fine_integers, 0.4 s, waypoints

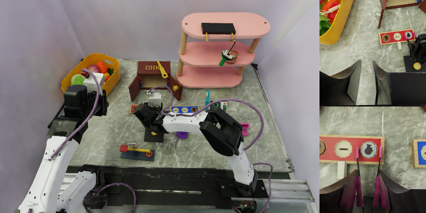R 340 80 44, 84 3 -55, 4 -100 1, 36. L 271 277 233, 86 -13 -50, -15 -99 1, 18. Camera -144 44 846, 55 1 -83, 2 -100 1
34000,8011,4377,-27565,-670,-14912,3586,27081,27667,23298,26462,-1902,15253,1840

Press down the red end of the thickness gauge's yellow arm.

29754,6510,7143,-26147,-3551,-14707,3484,27106,27666,23334,26555,-1787,15176,1804
